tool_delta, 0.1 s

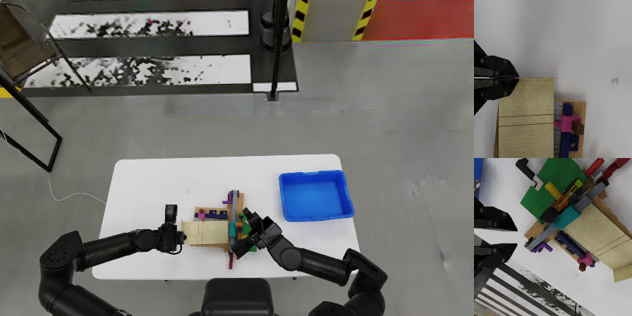R 17 1156 386, -26 77 58, -60 -60 53, 20. L -277 1265 316, -1 97 25, 100 1 2, 1. Camera 1339, -2 87 49, 100 2 0

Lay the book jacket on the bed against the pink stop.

R500500500500500500501 L500509499500500500499
